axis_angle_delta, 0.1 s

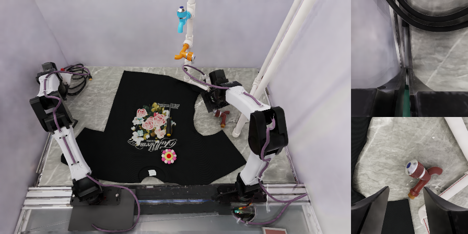R 390 -223 98, 45 1 -89, 34 -93 17, 56. L 475 571 20, 26 26 -93, -6 -96 -28, 5. Camera -190 9 945, 53 -4 -85, -2 -100 3

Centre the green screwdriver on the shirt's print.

right position: -0.9 -0.3 -1.4; rotation: -0.28 0.72 0.63 8.8; gripper: 5.7
left position: -0.7 0.4 4.4; rotation: 0.98 -0.17 -0.06 2.8; gripper: 0.0
